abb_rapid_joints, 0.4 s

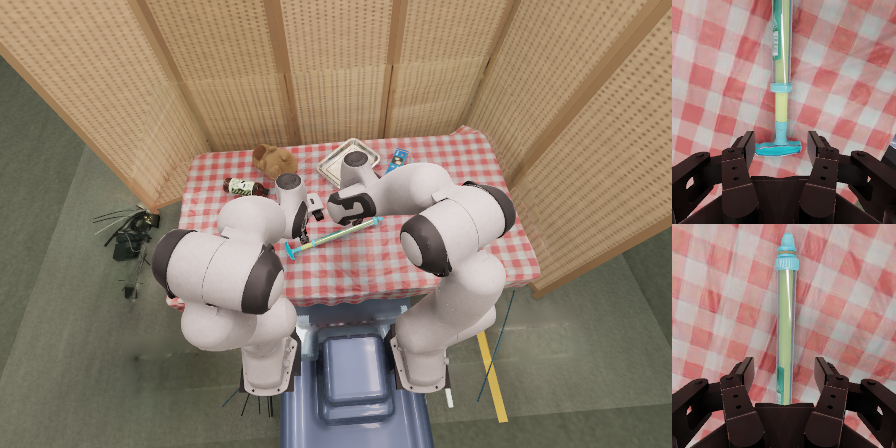R joints 17 6 9 -141 -1 147 50, 433 -38 127, 0 1 -100, -93 -38 0, 55. L joints 8 -11 -27 -160 -10 150 13, 359 146 126, 0 0 -100, -92 -38 0, 48. Camera -187 18 1212, 48 0 -88, -1 -100 -1
T_ROB_R: MoveAbsJ [17.0,5.8,8.6,-141.0,-1.3,146.7,49.6], vmax, fine, tool0;
T_ROB_R: g_MoveTo 54.9;
T_ROB_L: MoveAbsJ [8.0,-11.1,-26.5,-160.4,-9.9,150.1,13.5], vmax, fine, tool0;
T_ROB_L: g_MoveTo 47.7;

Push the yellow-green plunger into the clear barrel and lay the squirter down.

T_ROB_R: g_MoveTo 54.7;
T_ROB_L: MoveAbsJ [8.0,-10.8,-26.5,-160.1,-9.9,150.1,13.5], vmax, fine, tool0;
T_ROB_L: g_MoveTo 48.2;
